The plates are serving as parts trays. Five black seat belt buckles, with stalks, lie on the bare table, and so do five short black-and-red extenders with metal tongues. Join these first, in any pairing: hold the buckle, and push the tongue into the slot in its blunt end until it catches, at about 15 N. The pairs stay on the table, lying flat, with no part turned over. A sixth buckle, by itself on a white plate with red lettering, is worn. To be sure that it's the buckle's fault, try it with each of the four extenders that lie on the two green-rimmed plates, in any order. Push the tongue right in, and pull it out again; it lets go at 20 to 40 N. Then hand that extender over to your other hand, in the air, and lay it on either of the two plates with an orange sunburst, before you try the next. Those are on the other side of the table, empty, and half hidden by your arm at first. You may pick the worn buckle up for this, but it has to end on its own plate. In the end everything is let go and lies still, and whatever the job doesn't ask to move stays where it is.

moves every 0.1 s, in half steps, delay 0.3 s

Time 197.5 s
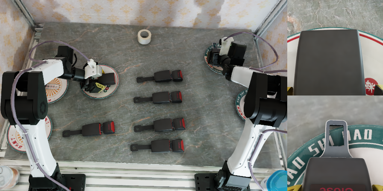C567 R593702399498562578600501502052 L461704362581558510511501401056

L501498498500500500460
R491478489494494500490 L501466493
R482454482489488501490 L500434487503504500490
R464404475500472497490 L496410462506504500490
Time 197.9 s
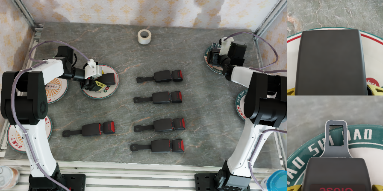C567 R593702399498562578600501502053 L461704362581558510511501401049

R448356472512458495490 L491388437513504498490
R422362431517440496490 L490378394512500495490
R403382391515430497490 L489376365509496489490
R391422357510424498490 L495382370509492489490
R387446349506422500490 L501390388512488489490
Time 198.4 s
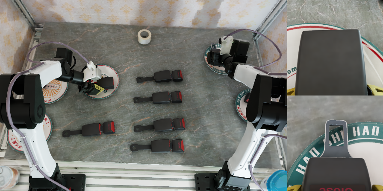C567 R590696395492566575599500511053 L459701354579561507511497401049

R380452361508420499490 L525392434523494488490
R371446371510418501490 L544392467529500488490
R355440384514416502490 L546430492522504487490
R346442385513414503490 L542470494510508488490
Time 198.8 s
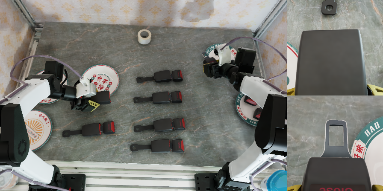C567 R577688373469567568591500541053 L458689332578562509514497401049

R346444385513416503490 L525484498506504487490
R352448384512418505490 L515480505508502488490
R352458387506420505490 L512472510510502488490
R352466390503420505490 L512470513512502489490
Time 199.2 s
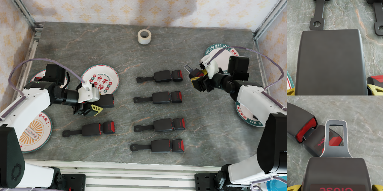C567 R557684357447567553570499571053 L463684327578561510513500401049

R349464403502420507490 L512470513512502489490
R345450420503422508490 L512470513512502489490
R343442447509428511490 L512470510510502488490
R345446460508432512490 L512472508509502489490
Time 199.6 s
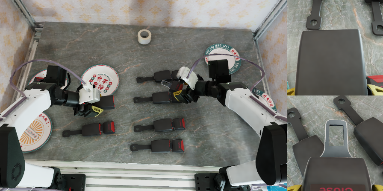C567 R535683341433568528538500592053 L464684326578561509513498401049

R363458473508446512490 L510474503508502491490
R380462487508460512490 L506478502506502492490
R418478480504472511490 L504482501505502494490
R444492473498478509490 L502486501
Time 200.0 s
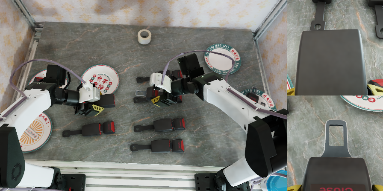C567 R510679334427568505504496600053 L464683328580559511513500401049

R470490477498484509490 L499488502
R480482486499488510490 L499492502
R484472491501490511490 L497496503
R484468491501490511490
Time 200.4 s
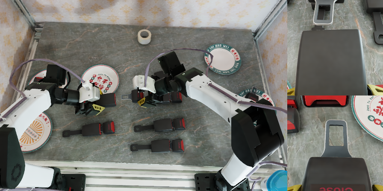C567 R498681332427568496492496600053 L465682327582557511512501401049

R484468491501490511490
R484468491501490511490
R485472490501492511490
R489482491499494507490
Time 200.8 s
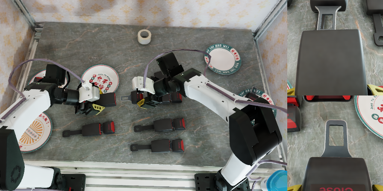C567 R498681332427568496491497600053 L465681327582556511512502401049

R494488492499496504490
R498492496
R500494500
R500496500
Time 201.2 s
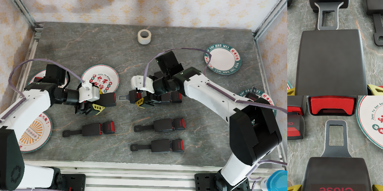C567 R496679331424565493488496599053 L465681327582556511512502401049

R502496501
R502496501
R502496501
R502496501
hold
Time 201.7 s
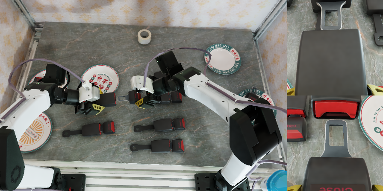C567 R495678331424564492487496599053 L465681328582556511512503401049

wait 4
R499502504
R498506506500504500490
R492504506
R488500508502502501490
R482500509
R481500510
R482506506
R483514501500502500490
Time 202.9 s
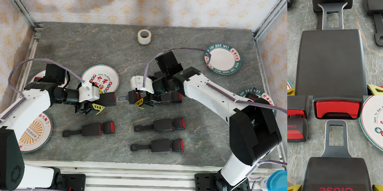C567 R495678330424564492487497599053 L465680328582556511512503401049

R487516502
R492516506
R492516506
R492516506
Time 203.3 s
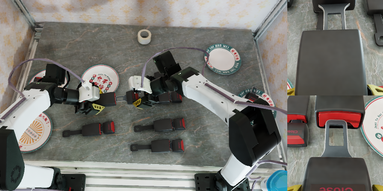C567 R493677330424564492486496599053 L465680328582556511512503401049

R492516506
R492516506
R492516506
R493516505
R495516503
R496514502 L503502497
R499510502 L505498497
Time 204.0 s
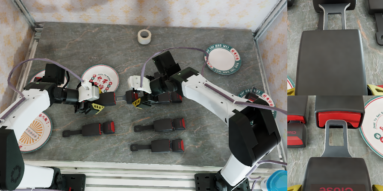C567 R493677330423564492487496599053 L465681328582557512513503401049

R500508500 L507496495
R501504498 L507494495
R501504498 L507494495
R501504498 L507494495
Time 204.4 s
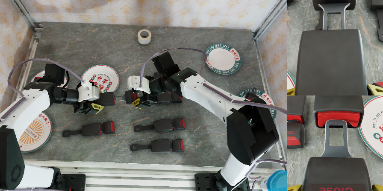C567 R492678331423564493487496599053 L464681329580558512513503401049

R501504498 L507494495
R501504498 L507494495
R501504498 L507494495
L507494495
L507496495
L505496497
R510498498500498500490 L505496497
R518492494 L504496495
R523498498 L505496497
R526502501498500499490 L503498497
R521498503 L495506503
